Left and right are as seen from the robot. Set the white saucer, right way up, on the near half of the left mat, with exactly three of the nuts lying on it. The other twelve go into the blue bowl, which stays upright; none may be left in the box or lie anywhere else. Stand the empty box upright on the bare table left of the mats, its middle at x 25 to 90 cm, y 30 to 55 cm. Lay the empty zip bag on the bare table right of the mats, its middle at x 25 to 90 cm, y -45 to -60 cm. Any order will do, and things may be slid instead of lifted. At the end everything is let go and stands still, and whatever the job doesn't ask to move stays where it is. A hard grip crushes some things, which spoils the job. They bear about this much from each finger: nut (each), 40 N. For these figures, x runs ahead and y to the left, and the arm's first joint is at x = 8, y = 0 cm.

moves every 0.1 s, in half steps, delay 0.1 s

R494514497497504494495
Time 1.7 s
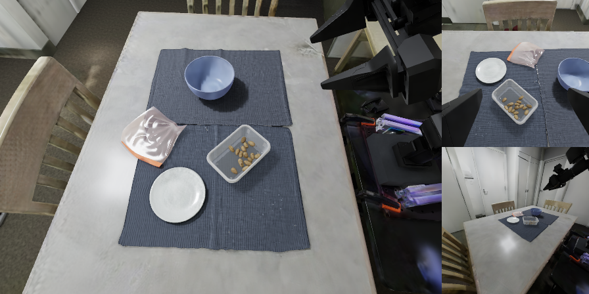C564 R536550306421561504504500600086

R492528491496508490500
R482558484490516479491
R476578481486522472494
R471590478486526466487
R471592476485528464495
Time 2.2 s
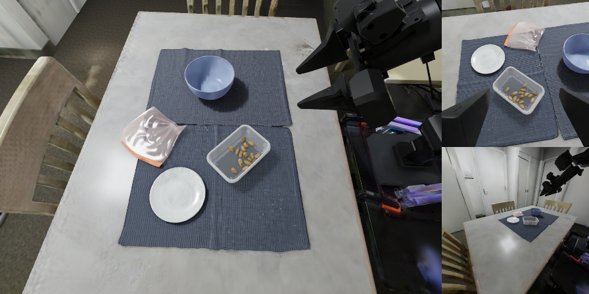C564 R531565303435575509520505598070

R468596476483528463486
R469596477483528463495
R471596476483530463486
R469594474485528464495
R465594476485528464486
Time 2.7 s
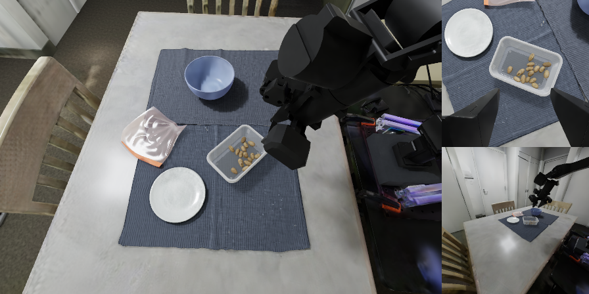C564 R523587298462592511544508589046

R463594477483528463500
R462588481483528466487
R459580487485526467500
R465562490488520473491
R472548494490516479500
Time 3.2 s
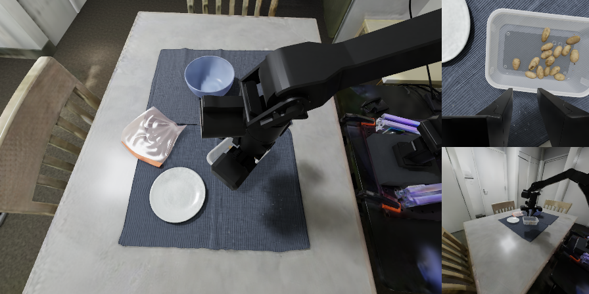C564 R514610293493600504565502576026

R483522497494508491500
R496504499
hold
hold
hold
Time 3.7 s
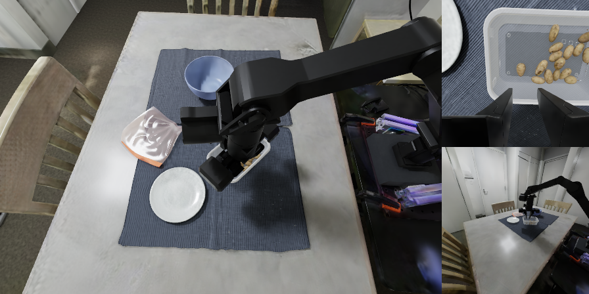C564 R511615293499600501570500572025

hold
R494516503500496500500
R489536506500492500500
R489558506
R493568504
R499556501
R501540499
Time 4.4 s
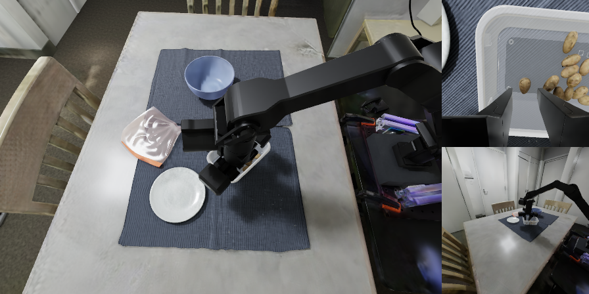C564 R510626294499600501567500574025

R500518500500500500494
R500506500500500500494
R501502499499500499489
R500500500500502500492
hold
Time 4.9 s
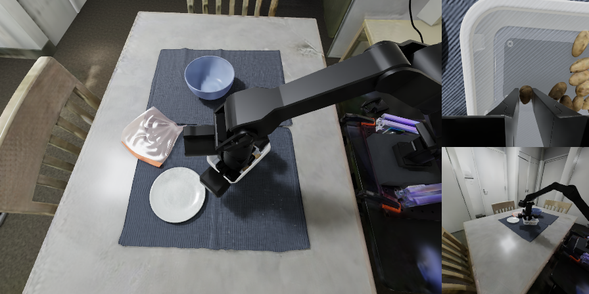C564 R510629294499600501567500574010

hold
hold
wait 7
R500478500501496501500
R500458500501494504500
R497430500501492507500
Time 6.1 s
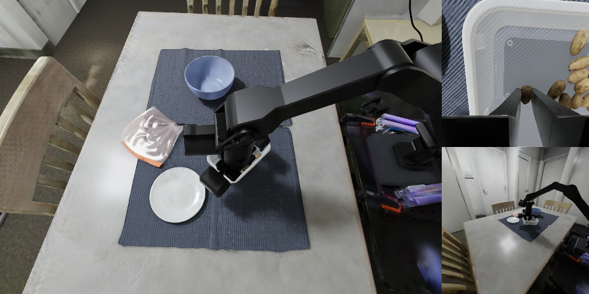C564 R510627294499600501567500574010

R496414499501490507500
R472434488504482516500
R448460481504478521500
R421484468507466530500
R404490462507460535500
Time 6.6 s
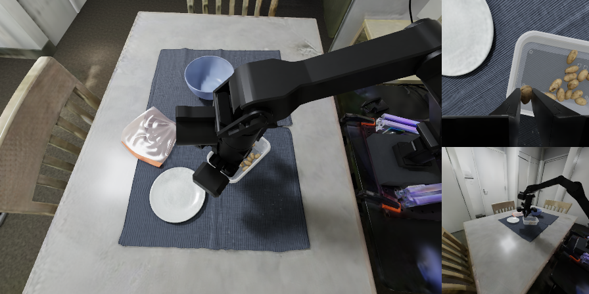C564 R501612290483599503552507585010

R397494461509456538500
R397496458509456538500
R403502461508458537500
R410512465508460534500
R431542475507472524500
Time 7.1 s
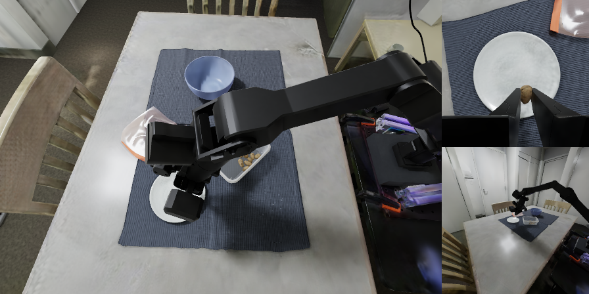C564 R476613280453588497514511598010

R448566478504482516500
R470568487501492507500
R486556494501494504500
R496526499
R499510499
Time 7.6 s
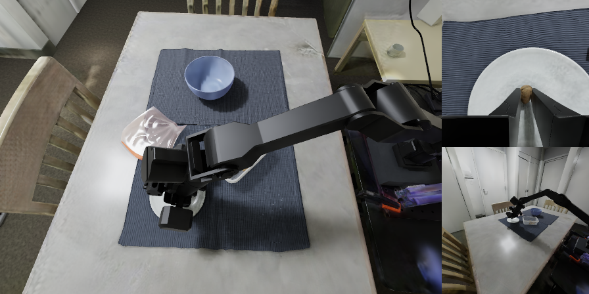C564 R469626277447584494504510599010

hold
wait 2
R499498501500500500509
R500498500500500500509
R499496499500500500506
R500498500
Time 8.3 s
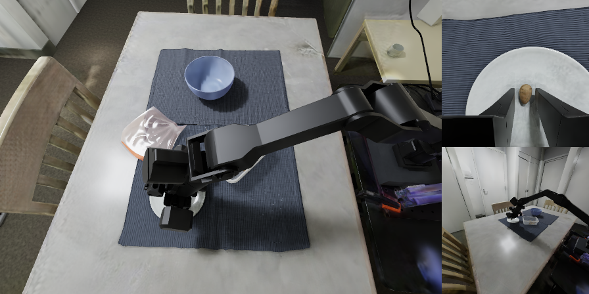C564 R469626277447584494504510599020

R504478504499502499500
R511464506499506499500
R525440520499510496500
R538428530499512493500
R555446542497524486500
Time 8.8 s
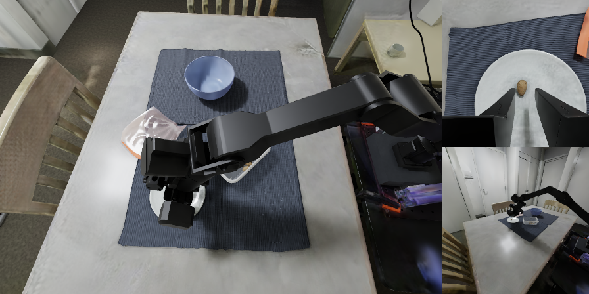C564 R473617279448585495509510599020

R562466549496536482500
R571496556493544476500
R576508560493548476500
R579512560493548476500
R577512559495548474500
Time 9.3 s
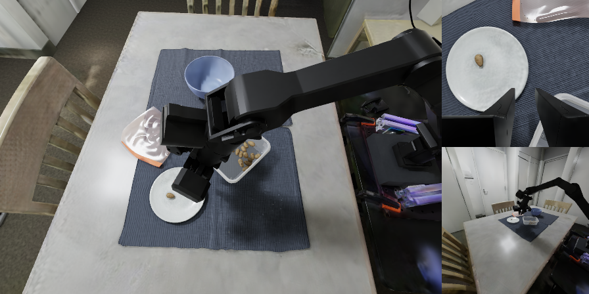C564 R491612294467594508547509588020

R576510557495546474500
R576510557493546476500
R563510547495538480500
R549508539496530484500
R531504523497520489500
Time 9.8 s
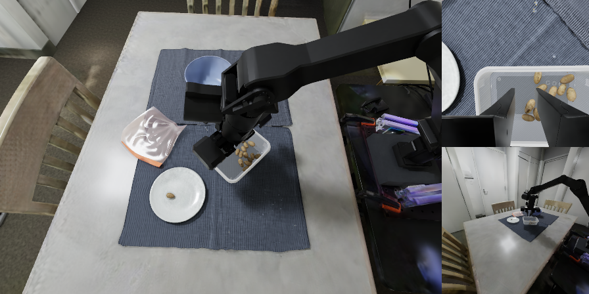C564 R507614307488599512575501566020

R520504514499514493500
R510502504500506497500
R504500501
hold
hold
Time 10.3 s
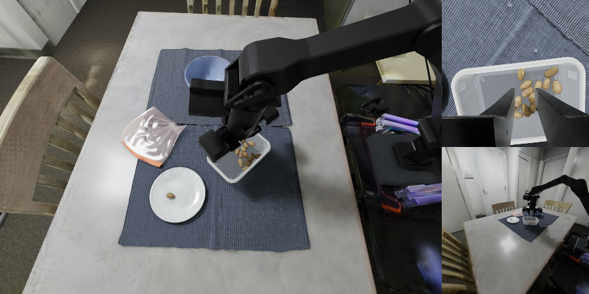C564 R510615309492599512579499561020

hold
R494518503
R489536508
R490556510
R496564507
R496552504
R499538501
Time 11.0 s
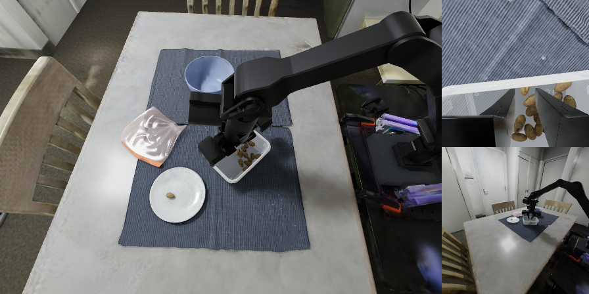C564 R508627310492599512579499561020

R499516501500498500494
R501504501500498500494
R501502501500500500493
R501500501500500500495
hold
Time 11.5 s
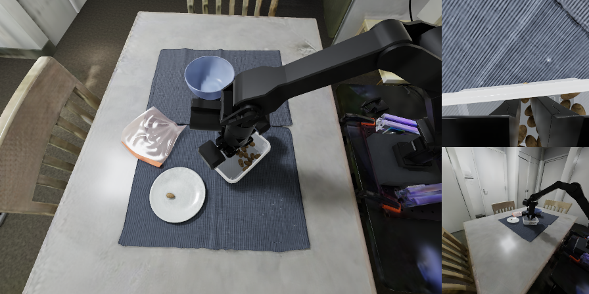C564 R508629311492599512578499562008

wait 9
R499498501
R500478500500496503500
R501460499500492503500
R500436494501488504500
R500420494503486506500
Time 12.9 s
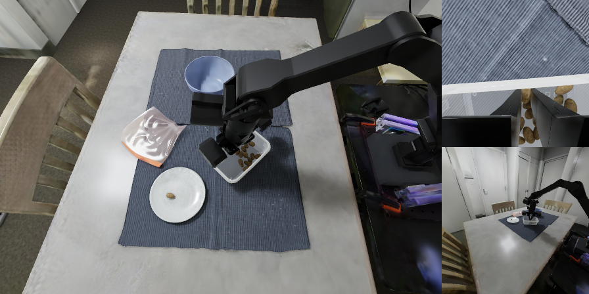C564 R508624310490599512576500565008

R486432483503478509500
R472456474504474510500
R451482458508460514500
R434492447510448518500
R426496444510442521500
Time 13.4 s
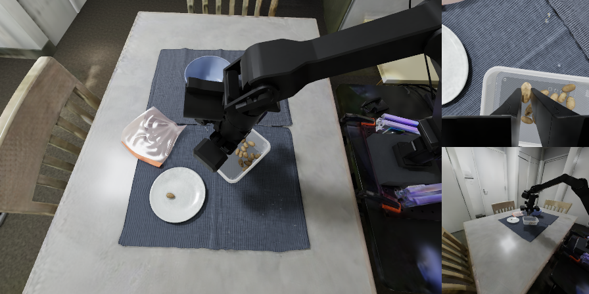C564 R499612302476596511553503585008

R426494441508442523500
R426496441510442521500
R427496440510440521500
R433506445510446521500
R441520454507454518500
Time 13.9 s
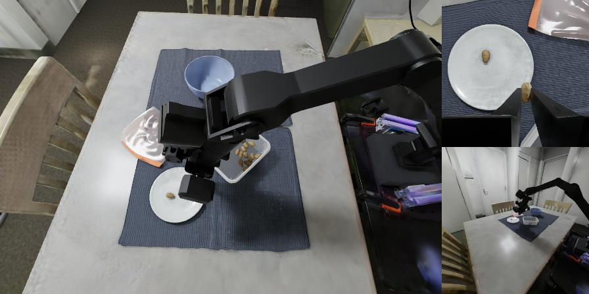C564 R483612289457590501509503600008

R454548464506468511500
R464568474504478507500
R480564483503488506500
R490552490501492504500
R497524497
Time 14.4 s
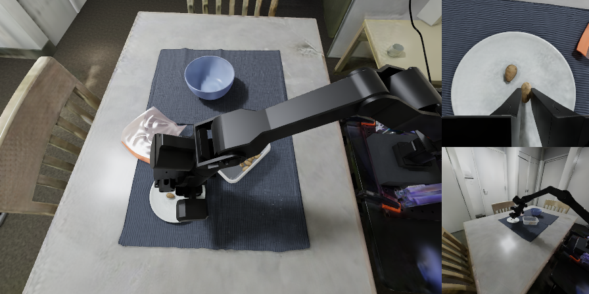C564 R475626281450586494487499599008

R500510500
R499500501
hold
R497496500
hold
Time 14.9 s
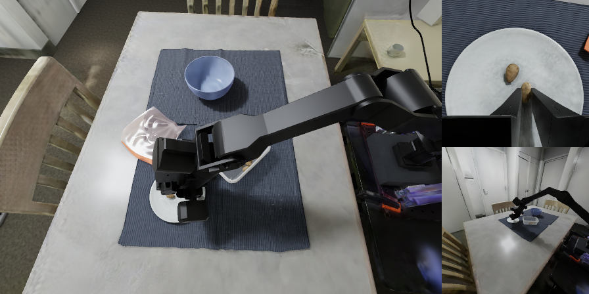C564 R474627281450586494486499599008

hold
R500498500500500500511
R500498497500500500511
R500496500500502500507
R499496501
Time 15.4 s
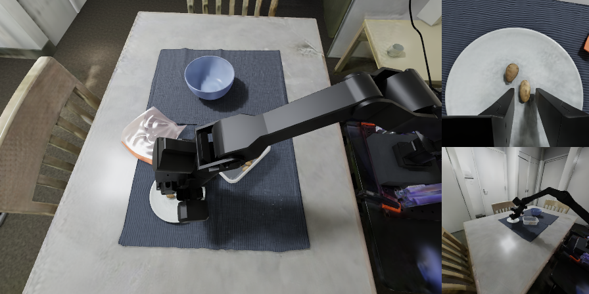C564 R474627281450586494486499599020

R506476503499504499500
R511460506499506496500
R527438510497510494500
R539426517497512494500
R553446523495528486500
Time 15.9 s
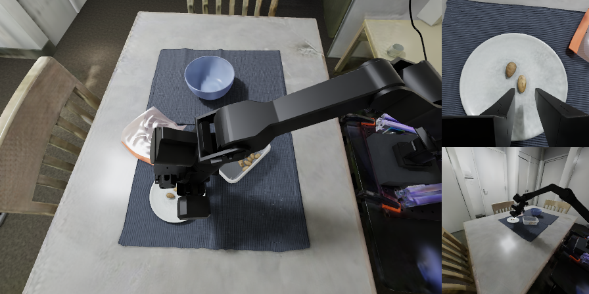C564 R479616283452588495492501600020

R560470528492542477500
R569492530489554472500
R576502535488558470500
R579508535488560470500
R582514535486560469500
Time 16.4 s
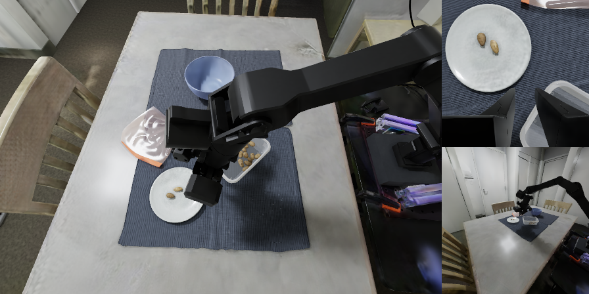C564 R496612291473596504537506593020

R577512533488558470505
R575510531488556470505
R562508523490546476500
R551506520492536480500
R532504513496522487500
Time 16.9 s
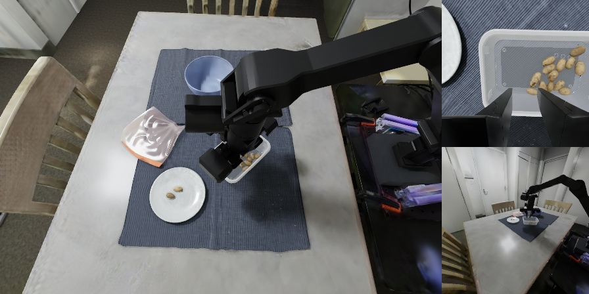C564 R512614299497600503574501568025

R521502507497514491500
R508500503499506499500
hold
hold
hold
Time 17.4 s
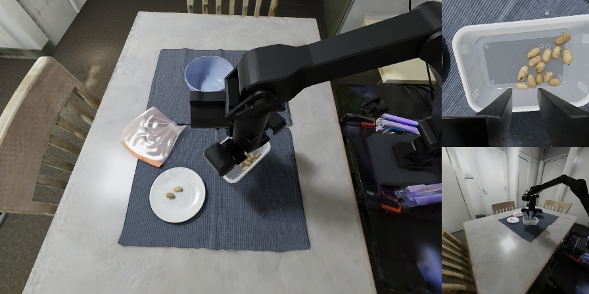C564 R514615300500600501577499563025

hold
R499520501
R496538504500498500500
R497556503
R499566501
R499554501
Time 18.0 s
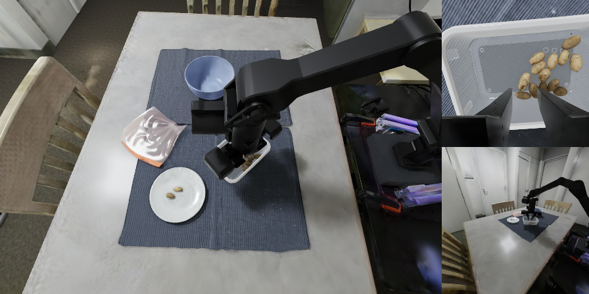C564 R514623300500600501577499564025

R500538500
R499518501500500500494
R500506503500500500494
R503504500500500497488
R501502499500500500492
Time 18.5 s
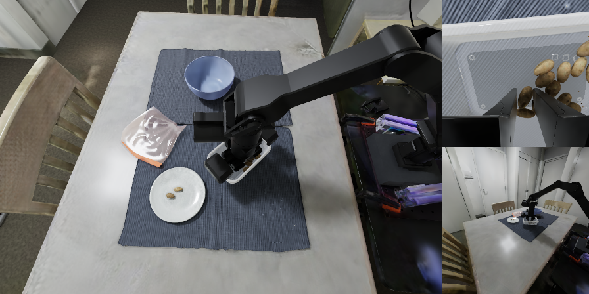C564 R514629300500600501577499564015

hold
hold
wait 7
R500500500
R501480501501496501500
R500458500503492503500
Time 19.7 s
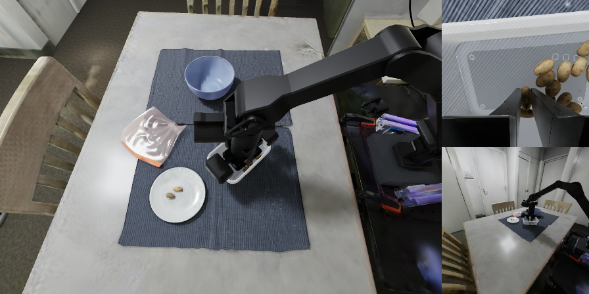C564 R514628300500600501577499564009

R499432499503488506500
R496416499503484509500
R480432488504478513500
R468456481505476514500
R444480465508462520500
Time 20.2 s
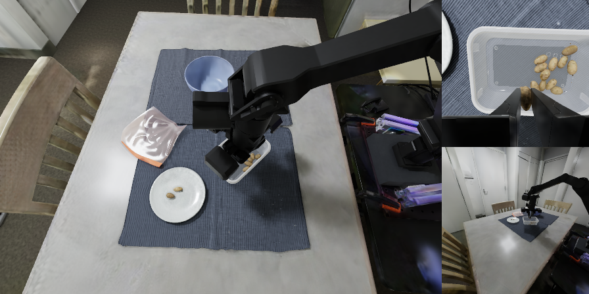C564 R512614298493600503567503574009

R427490454511450526500
R420498450514444528500
R420496450514444528500
R419494451512444530500
R417494450512444530500
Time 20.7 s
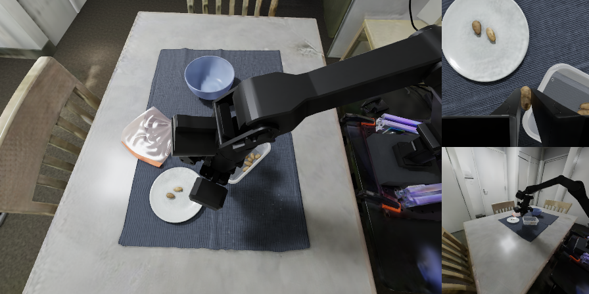C564 R492612285467594503523505597009

R426506452511448526500
R435514457510452524500
R451544467508466517500
R459566475506478511500
R475564486503488506500
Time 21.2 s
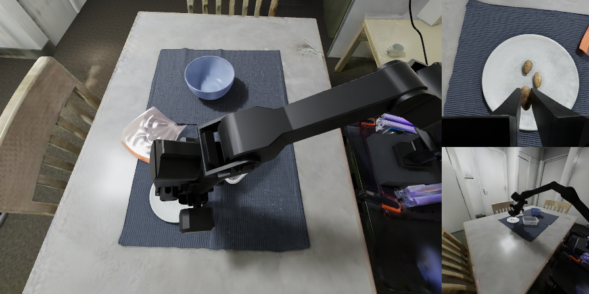C564 R477620275451587495487499599009

R489552494501492504500
R496524499
R499506501
hold
hold
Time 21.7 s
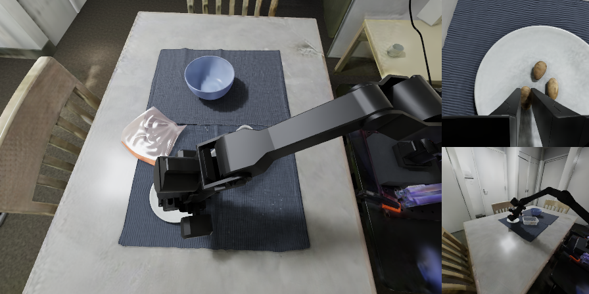C564 R476627274450586494484498599009

hold
hold
R499498501500500500509
R499498499500500500509
R499496499500500500507
R501498501
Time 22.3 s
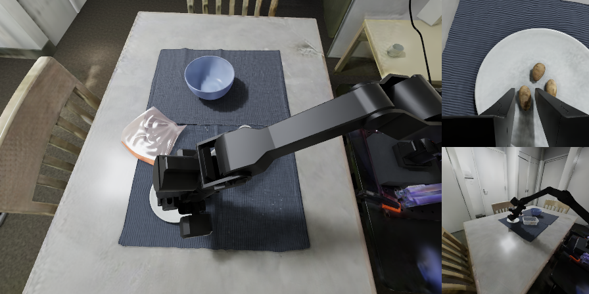C564 R476626274450586494484498599020

R507480504500496500500
R510460502501490501500
R528434512503480503500
R545418523503474506500
R576442535503468506500
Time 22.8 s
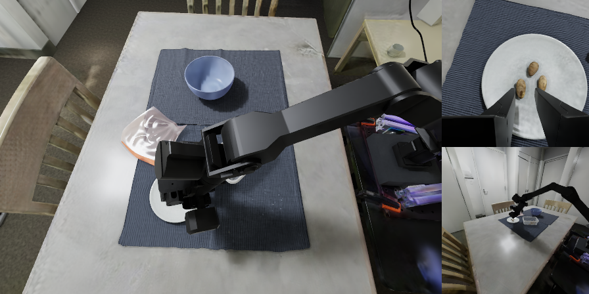C564 R481614277449585488472497596020

R596470546504468504500
R610500552503468503500
R611510554504466504500
R614514556504466504505
R613514555504466504505
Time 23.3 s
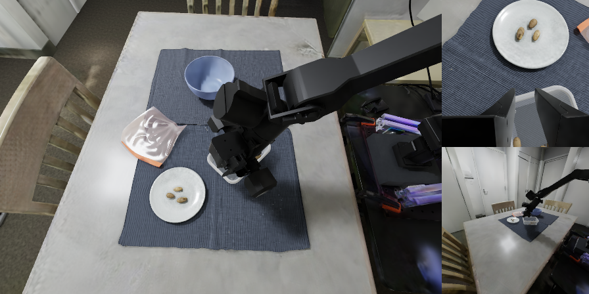C564 R505611289451584477449494586020

R598512546504472504500
R582510538501476504500
R553506526501484504500
R534502517501488501500
R516500504500494500500
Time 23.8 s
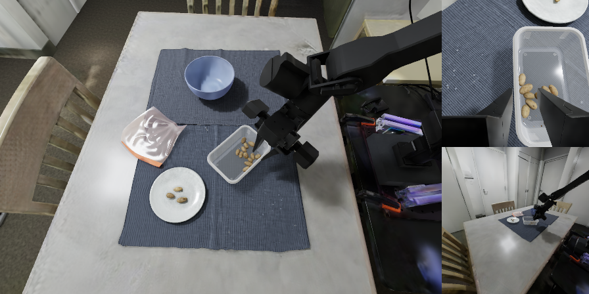C564 R526613298454583468432490573025

R506498500
hold
hold
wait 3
R494522494
R489546491
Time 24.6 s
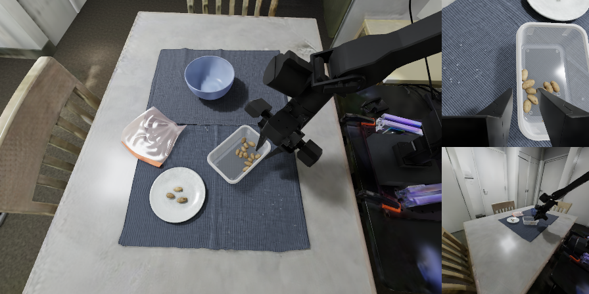C564 R526613299454583467432491572025

R489552489500500500494
R489544491500500500494
R493524496500500500488
R499510499500500500493
hold
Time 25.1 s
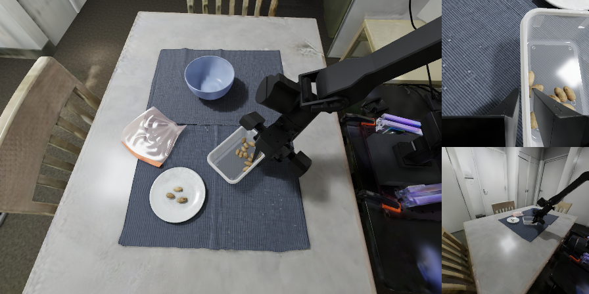C564 R524623296454582467432491572006

hold
hold
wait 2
R499500501500500500490
R499500501500500500490
hold
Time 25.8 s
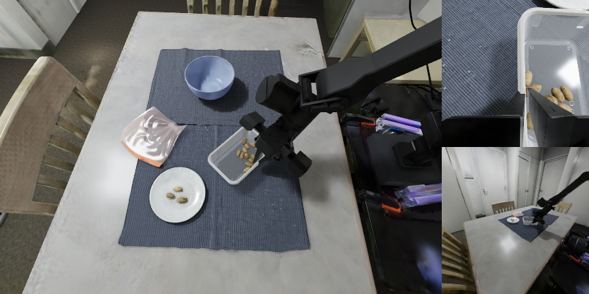C564 R524623296454582467432491572002

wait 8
R499480507506498503498
R498462516508496506498
R493428535515492510498
R488406551521490513498
R485408573531488515498
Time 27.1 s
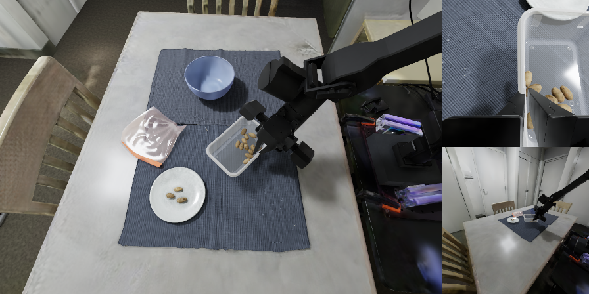C564 R523611303451583473429480568002

R482422590538484513498
R480448606544484510498
R476464613545484509498
R476478616547484508498
R476480616547484508498
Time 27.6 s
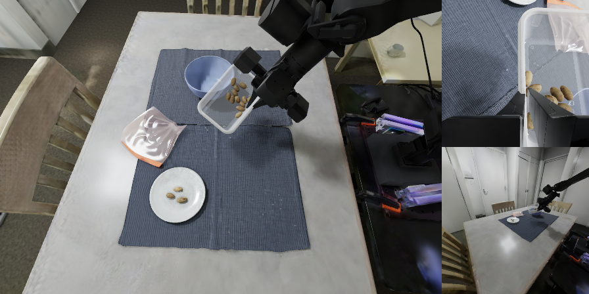C564 R518599329446584495424454545002

R476478616548482509498
R475480617547482510498
R475480614545484509498
R473478613545484509498
R479486596541486508498
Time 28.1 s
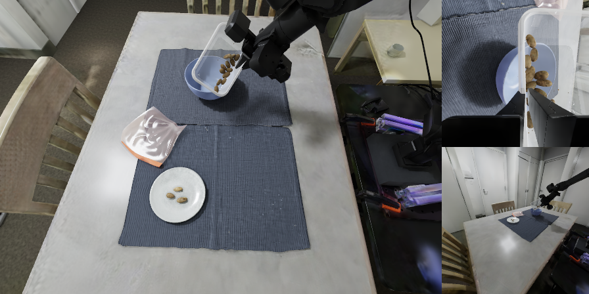C564 R512595357439577518423437512002

R482494579534488506498
R485506556542488498498
R487510544552490491498
R493516530550494488498
R496516521541494491498
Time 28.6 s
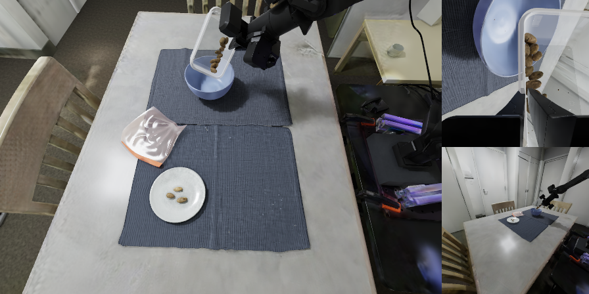C564 R509597372438568539422441479002

R497516508541496493498
R499518501544496493498
R503512492541498496498
R506504489540498498498
R506504489541500505498
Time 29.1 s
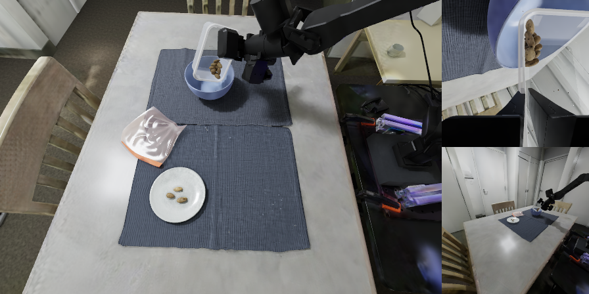C564 R509601372440554559420456459002

R504506490544500510498
R503504494539498512498
R500504494534494509498
R500496497530488505498
R499498493528482497498
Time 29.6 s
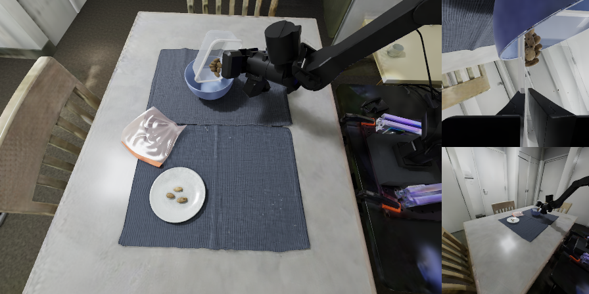C564 R509601371434528569426466442002

R501498493527484499498
R503498489528488503498
R506500486527494510498
R510500482527498516498
R513498485522500514498
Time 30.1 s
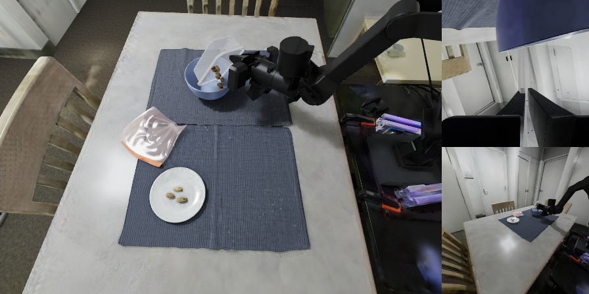C564 R510601369427511567432478430002

R511494486520500512498
R506480492515500510498
R504472493513500510498
R503480497508500506498
R500494497
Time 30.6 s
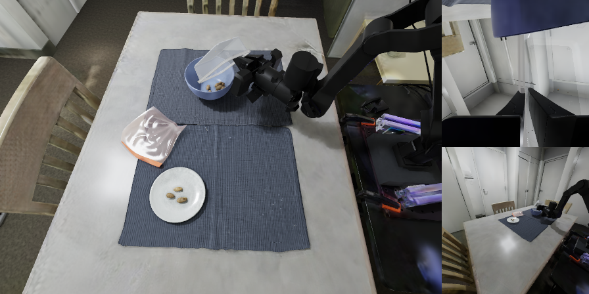C564 R512597367426494567435482426002

hold
hold
hold
hold
hold
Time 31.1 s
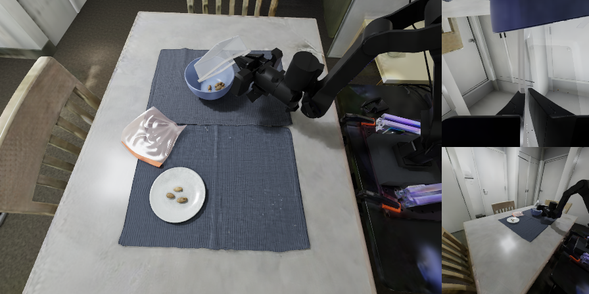C564 R511598367426494567435482426002

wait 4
R499496501486492503498
R497492503474486505498
R491484506453474509498
R489480506436464512498
R490476501435464513498
R490480493442466512498
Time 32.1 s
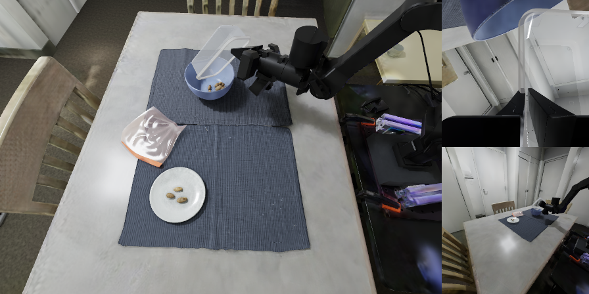C564 R510594368413511548454446430002

R492484477459478504498
R493486467469488500498
R499500434468494495498
R505516408461494491498
R510522393455492488498
